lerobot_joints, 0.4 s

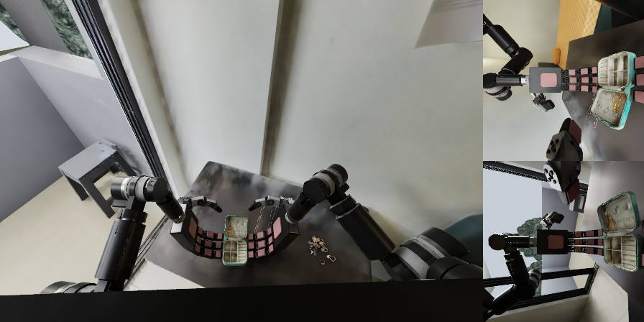R joints 138 -89 -126 -70 39 101 130, 483 -43 206, 77 44 -46, -64 50 -59, 117, tips -38 84 167, 76 207 223, 75 232 196, 70 254 167. L joints 53 104 92 69 1 -106 82, 486 62 196, 76 -47 -44, 63 40 66, 117, tips -34 -91 164, 61 -216 209, 59 -238 180, 53 -260 151. Torso joints 13. Base. Camera 104 1 924, 69 -3 -73, -3 -100 1
{"right_j1.pos": 138.5, "right_j2.pos": -88.5, "right_j3.pos": -125.5, "right_j4.pos": -69.8, "right_j5.pos": 39.2, "right_j6.pos": 101.3, "right_j7.pos": 129.7, "right_grip.pos": 100, "right_thumb_x.pos": -37.9, "right_thumb_y.pos": 84.1, "right_thumb_z.pos": 166.9, "right_index_x.pos": 75.9, "right_index_y.pos": 206.9, "right_index_z.pos": 223.3, "right_middle_x.pos": 74.6, "right_middle_y.pos": 232.2, "right_middle_z.pos": 196.2, "right_ring_x.pos": 69.7, "right_ring_y.pos": 254.1, "right_ring_z.pos": 166.7, "left_j1.pos": 52.8, "left_j2.pos": 104.1, "left_j3.pos": 92.2, "left_j4.pos": 69.1, "left_j5.pos": 0.9, "left_j6.pos": -106.0, "left_j7.pos": 82.1, "left_grip.pos": 96, "left_thumb_x.pos": -34.2, "left_thumb_y.pos": -91.2, "left_thumb_z.pos": 164.0, "left_index_x.pos": 61.0, "left_index_y.pos": -216.1, "left_index_z.pos": 209.2, "left_middle_x.pos": 58.8, "left_middle_y.pos": -238.3, "left_middle_z.pos": 180.2, "left_ring_x.pos": 53.1, "left_ring_y.pos": -259.5, "left_ring_z.pos": 150.8, "t1.pos": 12.9, "forward.pos": 0.0, "left.pos": 0.0, "turn_left.pos": 0.0}

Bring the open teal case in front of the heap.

{"right_j1.pos": 137.5, "right_j2.pos": -86.5, "right_j3.pos": -125.5, "right_j4.pos": -72.1, "right_j5.pos": 40.2, "right_j6.pos": 102.1, "right_j7.pos": 128.1, "right_grip.pos": 100, "right_thumb_x.pos": -37.4, "right_thumb_y.pos": 84.4, "right_thumb_z.pos": 166.7, "right_index_x.pos": 75.8, "right_index_y.pos": 206.9, "right_index_z.pos": 223.3, "right_middle_x.pos": 74.4, "right_middle_y.pos": 232.2, "right_middle_z.pos": 196.2, "right_ring_x.pos": 69.8, "right_ring_y.pos": 254.1, "right_ring_z.pos": 166.7, "left_j1.pos": 54.2, "left_j2.pos": 104.6, "left_j3.pos": 95.2, "left_j4.pos": 70.5, "left_j5.pos": -0.2, "left_j6.pos": -105.9, "left_j7.pos": 77.5, "left_grip.pos": 96, "left_thumb_x.pos": -34.2, "left_thumb_y.pos": -91.1, "left_thumb_z.pos": 164.1, "left_index_x.pos": 60.3, "left_index_y.pos": -216.2, "left_index_z.pos": 209.4, "left_middle_x.pos": 58.4, "left_middle_y.pos": -238.4, "left_middle_z.pos": 180.3, "left_ring_x.pos": 53.2, "left_ring_y.pos": -259.4, "left_ring_z.pos": 150.8, "t1.pos": 12.9, "forward.pos": -0.1, "left.pos": 0.0, "turn_left.pos": 0.0}
